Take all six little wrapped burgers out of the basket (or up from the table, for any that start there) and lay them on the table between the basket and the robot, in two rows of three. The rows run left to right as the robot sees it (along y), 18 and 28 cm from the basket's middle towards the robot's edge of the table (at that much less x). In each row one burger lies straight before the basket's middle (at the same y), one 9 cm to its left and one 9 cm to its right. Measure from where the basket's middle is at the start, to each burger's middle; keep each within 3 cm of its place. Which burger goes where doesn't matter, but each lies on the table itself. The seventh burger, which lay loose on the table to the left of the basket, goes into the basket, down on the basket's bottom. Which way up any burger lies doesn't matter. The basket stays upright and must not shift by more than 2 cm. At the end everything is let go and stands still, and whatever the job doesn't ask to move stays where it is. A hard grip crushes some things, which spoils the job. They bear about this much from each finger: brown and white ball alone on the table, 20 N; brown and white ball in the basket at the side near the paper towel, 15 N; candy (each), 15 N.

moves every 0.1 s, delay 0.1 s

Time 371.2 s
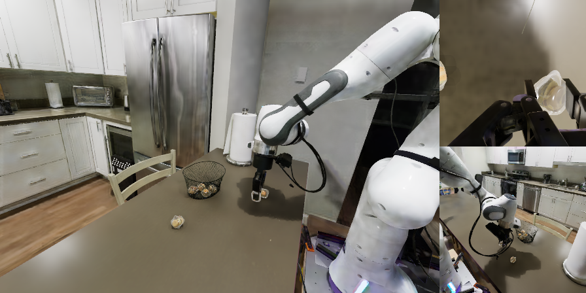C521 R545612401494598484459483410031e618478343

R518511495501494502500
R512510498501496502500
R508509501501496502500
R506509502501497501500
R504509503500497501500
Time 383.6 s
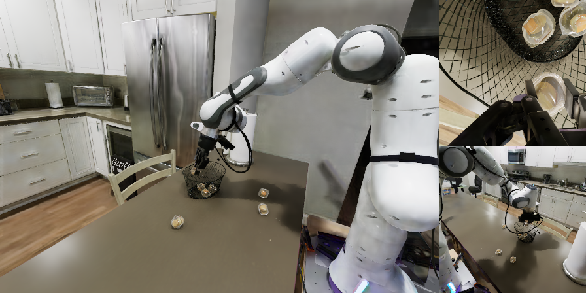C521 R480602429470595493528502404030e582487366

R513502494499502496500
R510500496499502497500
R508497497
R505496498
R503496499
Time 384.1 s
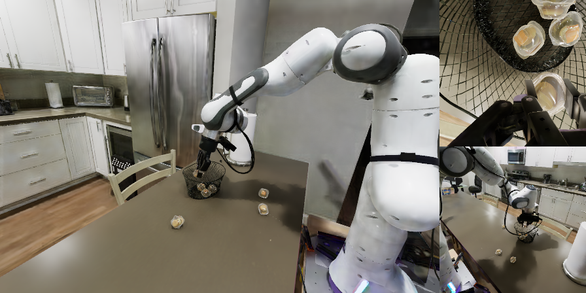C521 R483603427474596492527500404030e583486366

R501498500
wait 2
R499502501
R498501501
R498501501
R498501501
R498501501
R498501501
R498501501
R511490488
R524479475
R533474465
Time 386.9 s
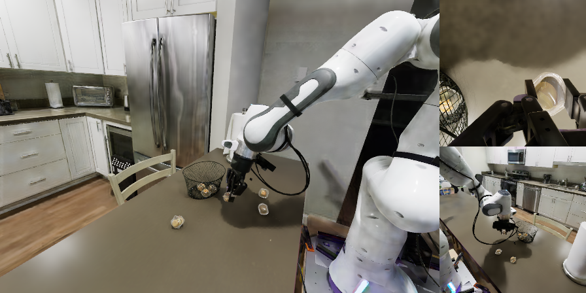C521 R516609393476597491526498403030e611478347

R506523493502499503500
R503521497501499503500
R501519499
R500516502
R499514503
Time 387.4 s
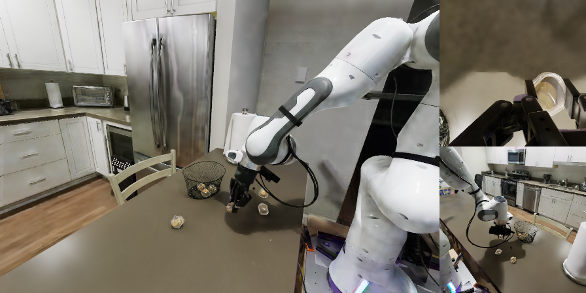C521 R519616389475596491526498403030e609478348

R499513503
R499513503
R500513503
R500511503
R500508504
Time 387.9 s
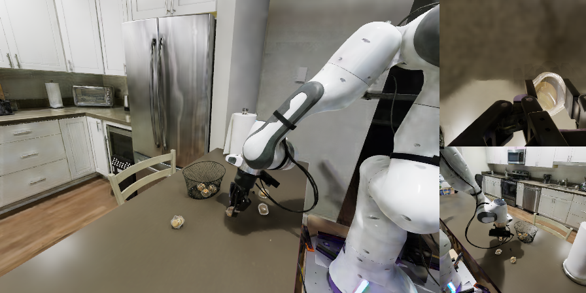C521 R519621389475596491526497404030e605478350

R500505504503499501500
R499503504503499501500
R499502504502499502500
R499502504
R500502503
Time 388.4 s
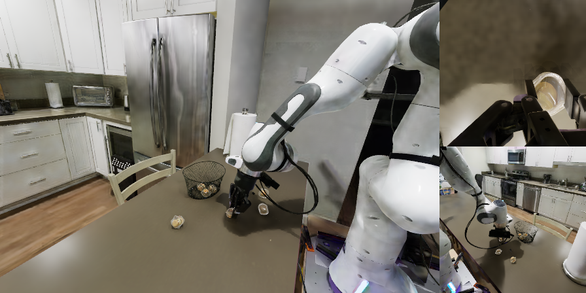C521 R519622389474596491527498404030e604479351

R501502503
R500501501
hold
hold
hold
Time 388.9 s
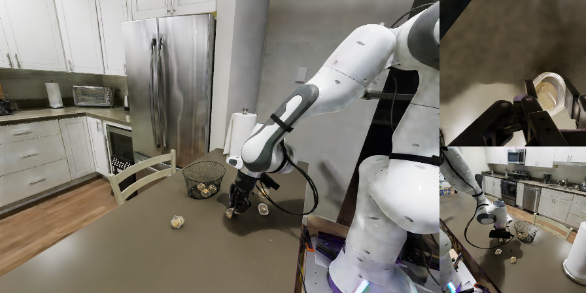C521 R519623390474596492527500404030e603479351

hold
hold
R500499500500500500514
R500499500500500500514
R500499500500500500511
hold
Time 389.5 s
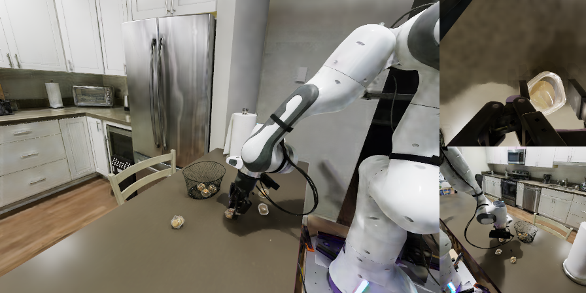C521 R519623390474596492527500404042e603479351

R503479504500501499500
R505458508
R498439517500509497500
R491426525499515495500
R482427532499522492500
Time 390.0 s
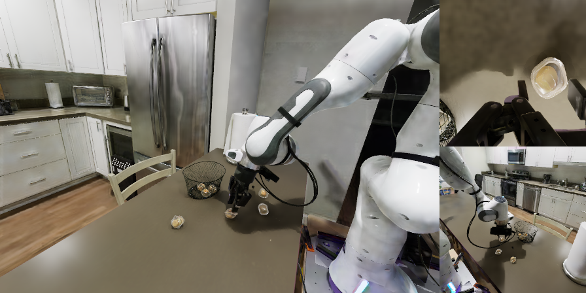C521 R518614393475597494525500403044e609478349

R475434537499525489500
R472455539499525488500
R470473540498523488500
R477490532498518489500
R476504534498517489500
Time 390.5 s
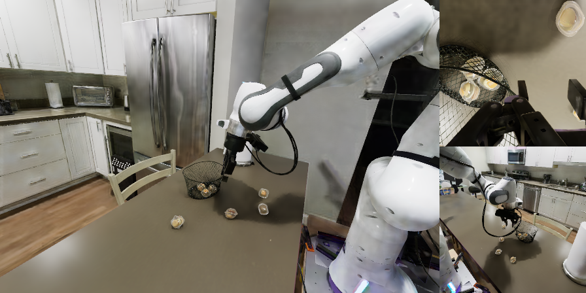C521 R509592405480598499499498400044e612478346

R474511536498518488500
R472513538499519488500
R470516540499519489500
R469518541499518489500
R468520541498518489500
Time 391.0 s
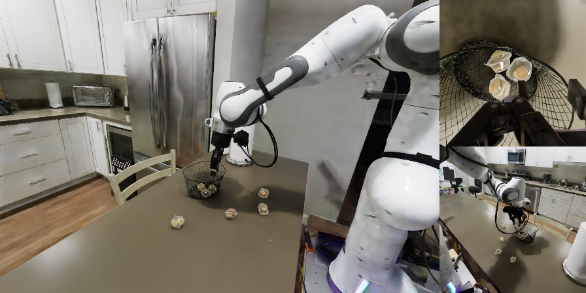C521 R501594415488599500481498402044e599480354

R475516533498515491500
R477519531499513491500
R481521529499512492500
R484521528500511492500
R489516523500509493500
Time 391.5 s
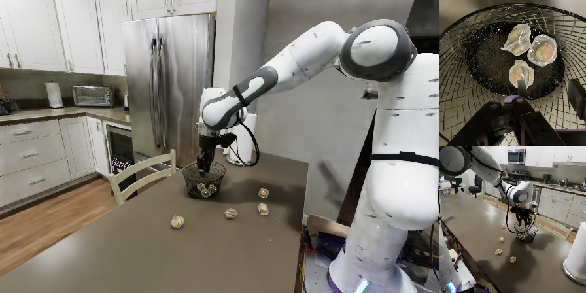C521 R490601426495600500465498406044e584486365

R494516517500506494500
R498515512500505495500
R501514509500504496500
R502513509500504497500
R502511509501503497500
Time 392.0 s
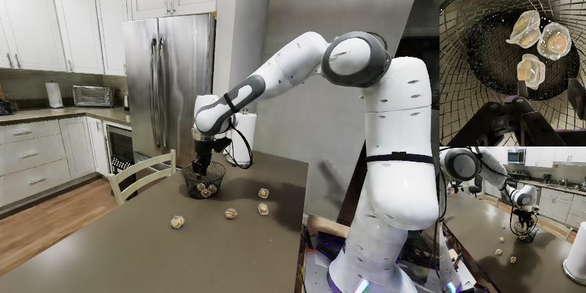C521 R487607429498600499461498408044e578490369

R501511509501503498500
R500510509501503498500
R500511509502503498500
R500510509502503498500
R500507509502503498500
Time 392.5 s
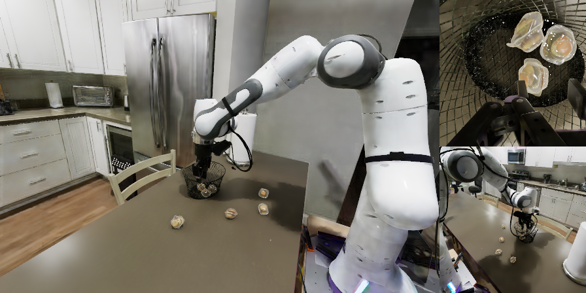C521 R487611429499600498461498408044e577491371

R500504509501503498500
R500502508502503499500
R501501508502503499500
R501501508501503499500
R502501507501503498500
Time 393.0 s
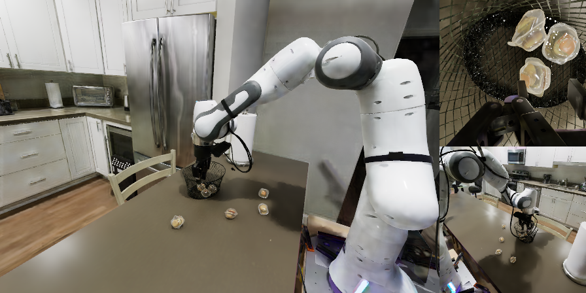C521 R487612430499600499461498408044e576492371

R502501507501502498500
R501501504
hold
hold
R500499498
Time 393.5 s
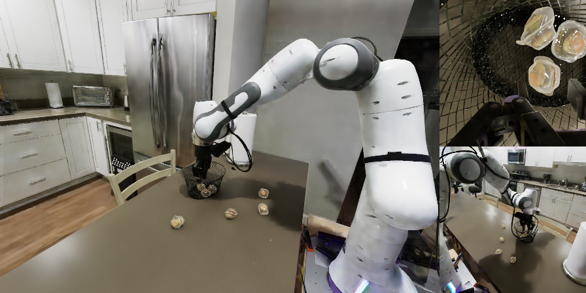C521 R487613432500600500459500409044e575492372

R501498498
R502498498
R502499499
hold
hold
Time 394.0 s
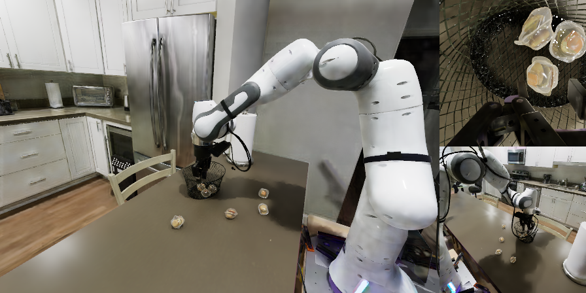C521 R487613432501600500459500409044e575492372

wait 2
R501501499
R502503498
R502506498
R502508498
R502511498
R501512499
R501512499
R500512500
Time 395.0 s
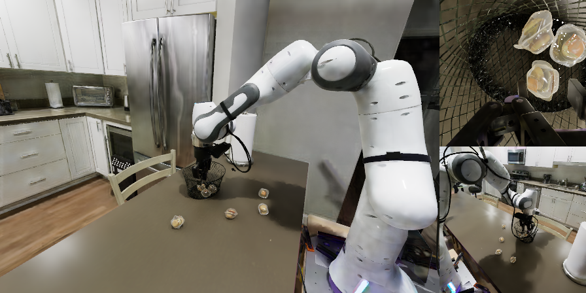C521 R488615431502600499459500409044e575493373

R499512500
R498512501
R498511501
R498510501502500503500
R498510501502500503500
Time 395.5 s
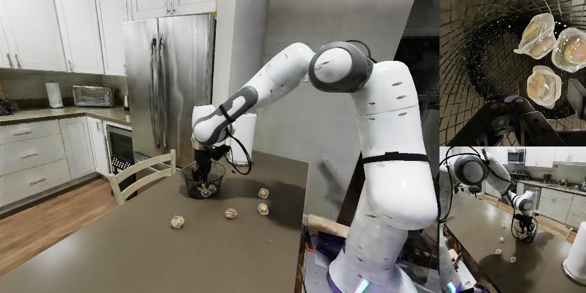C521 R488617431503600498459499409044e574494374

R499510501
R499510500
R499510500
R499510500
R499511501
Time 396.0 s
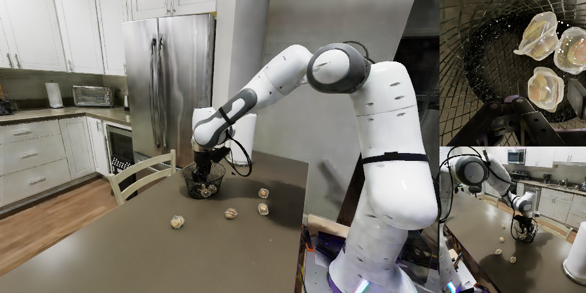C521 R488620431502600499459500409044e573494374

R499511501
R499511501
R499509501
R499507500
R499505500
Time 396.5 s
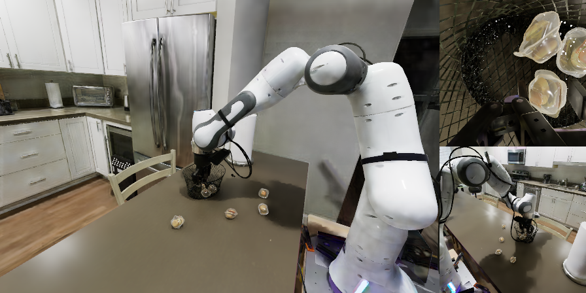C521 R488622431502600499459500409044e572495375

R499504500
R499504501
R499504501
R500503500
R501502500
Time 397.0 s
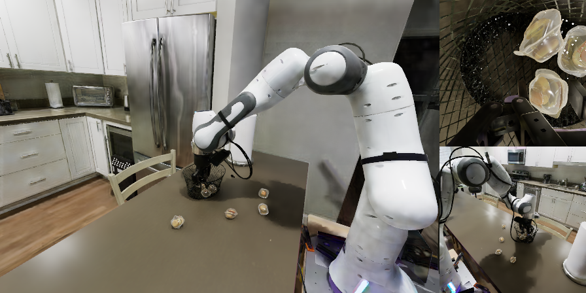C521 R487623431501600499459500409044e572495375

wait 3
R501498500
R501498500
R501498500
R501498500
R501498500
hold
hold
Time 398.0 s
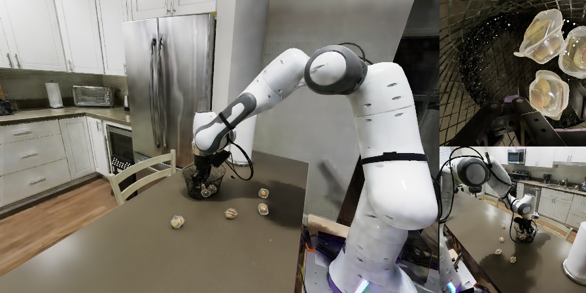C521 R487623431500600500459500409044e572495375

hold
hold
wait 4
R500500499500500499483
R500500499500500499483
R500500499499500499486
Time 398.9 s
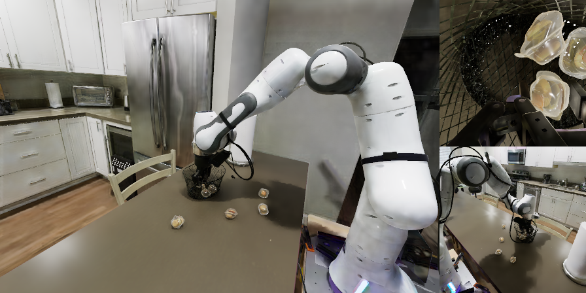C521 R488623431500600500459500409036e572495375

hold
R500500499
hold
R499478500
R498457500
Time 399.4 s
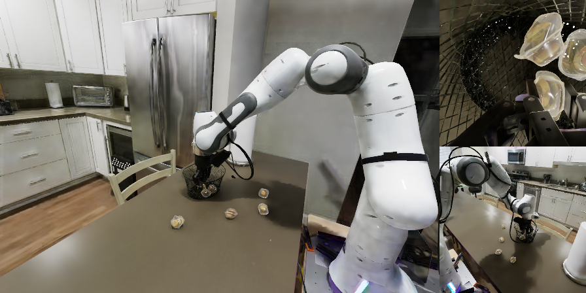C521 R488623431501600500459500409027e573494374

R497438501
R497427501
R498445500
R498469499
R498490499
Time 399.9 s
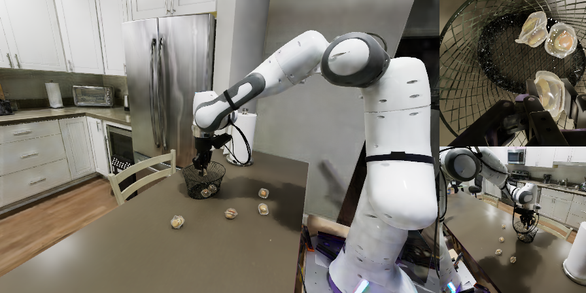C521 R488603432501600500459501409027e579490370

R497503499
R497506499
R496505500
R496505500
R496503500
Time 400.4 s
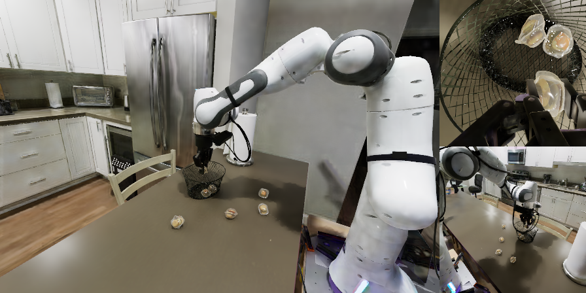C521 R489601431502600500459501409027e580489369

R496501501
R495499502
R496498502
R496499502
R498500502
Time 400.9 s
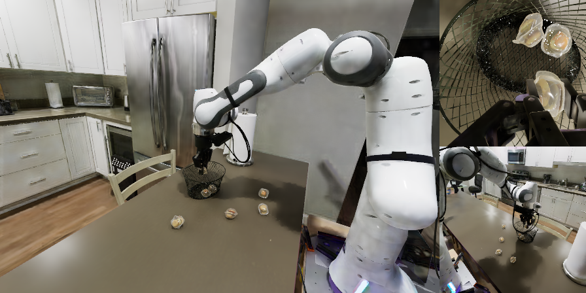C521 R488602431501600499458500409027e579489369

hold
hold
hold
hold
hold
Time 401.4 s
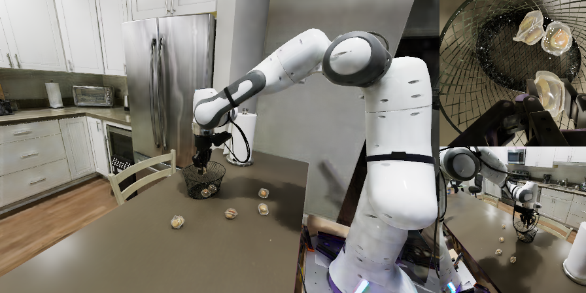C521 R488602431501600499459500409027e579489369

hold
R510494490
R521488481
R531482471
R530483472
R535481467
R539483463
R543484459
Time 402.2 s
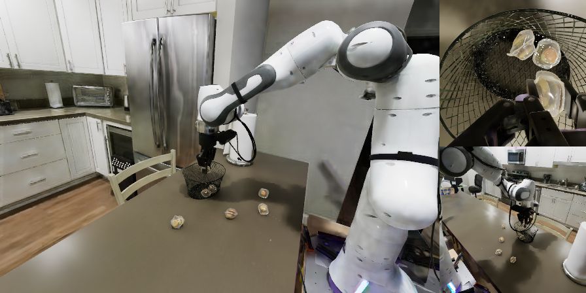C521 R493598426501600499459499409027e585485365

R536487466
R538491465501501499500
R540496463
R544500459
R536500466500502499500
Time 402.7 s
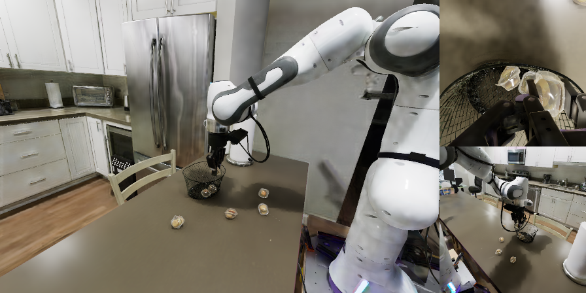C521 R504595415502600498461499408027e595481357

R536504467
R536509466501503500500
R540514463501503499500
R533512469502503499500
R533514469502503500500
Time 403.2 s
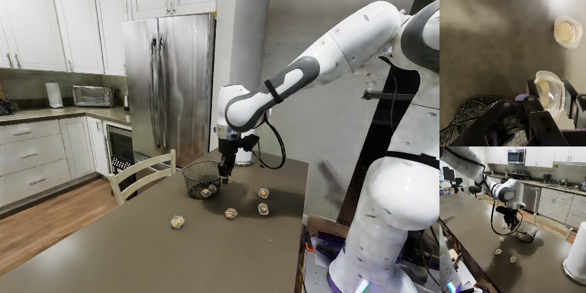C521 R514598405503600497461499408027e604479350

R533516469502503500500
R537520466501503500500
R531515472501503500500
R532515471502503500500
R533516470502503500500
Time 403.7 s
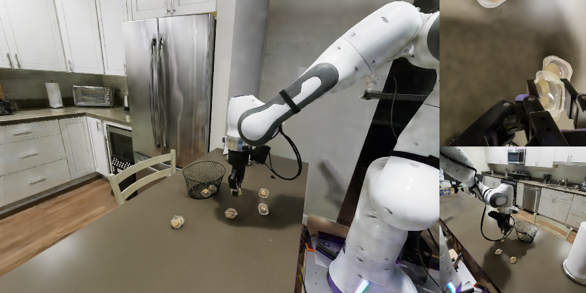C521 R523604396504600496461498408027e610478345

R536520466502503500500
R530515473502503500500
R530517473502503500500
R529517474502503501500
R528519474502502500500
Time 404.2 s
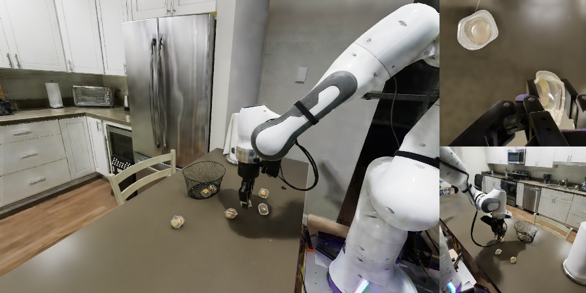C521 R532611387505600496461499408027e615478342

R527518476
R522513481502503500500
R517512486502503501500
R513512489502503501500
R511512491502503501500
